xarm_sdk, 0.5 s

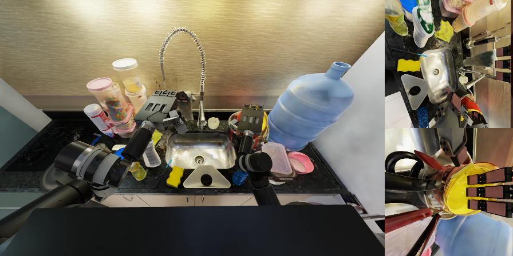R 647 -316 169, 87 35 -35, 39 -92 2, 53, tips -24 92 161, -26 145 172, -32 167 148, -29 186 121. L 496 54 330, 30 -91 -28, -86 -39 32, 117, tips -33 -92 164, 54 -218 212, 49 -244 186, 46 -262 153. Base. Camera 110 2 724, 67 -1 -74, -1 -100 0
right.set_servo_cartesian([646.9, -316.4, 169.4, 176.2, -69.2, 26.3])
right.set_gripper_position(383)
right.move_thumb(-23.9, 91.5, 161.4)
right.move_index(-25.6, 144.7, 171.5)
right.move_middle(-31.6, 166.9, 147.8)
right.move_ring(-28.6, 185.8, 120.6)
left.set_servo_cartesian([496.4, 53.6, 330.4, 130.5, -64.7, -19.3])
left.set_gripper_position(817)
left.move_thumb(-33.0, -91.8, 163.8)
left.move_index(54.2, -218.2, 211.9)
left.move_middle(49.1, -244.2, 186.2)
left.move_ring(46.2, -261.5, 153.4)
base.move(0.0, 0.0, 0.0)

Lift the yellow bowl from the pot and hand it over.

right.set_servo_cartesian([653.8, -321.2, 164.8, 175.2, -69.0, 27.2])
right.set_gripper_position(175)
right.move_thumb(-21.7, 92.5, 160.2)
right.move_index(-33.7, 117.4, 146.7)
right.move_middle(-39.7, 136.0, 121.6)
right.move_ring(-37.3, 155.3, 96.5)
left.set_servo_cartesian([496.5, 53.6, 330.4, 130.6, -64.7, -19.3])
left.move_thumb(-33.4, -91.6, 163.9)
left.move_index(54.3, -218.3, 212.0)
left.move_middle(49.0, -244.3, 186.2)
left.move_ring(46.3, -261.6, 153.5)
